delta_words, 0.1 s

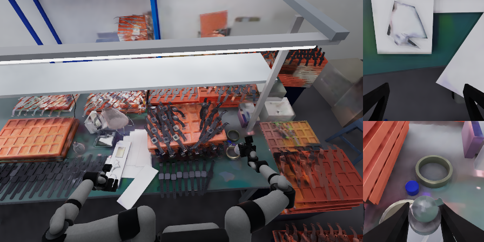R 396 1058 637, -20 49 85, 97 0 23, 35. L -438 1061 362, 1 98 19, 100 1 -7, 88. Camera 1179, -1 78 63, 100 1 0

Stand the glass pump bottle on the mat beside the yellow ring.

R right 19 up 6 away 2 tipaway 1 cw 1 close 6 L right 0 open 2
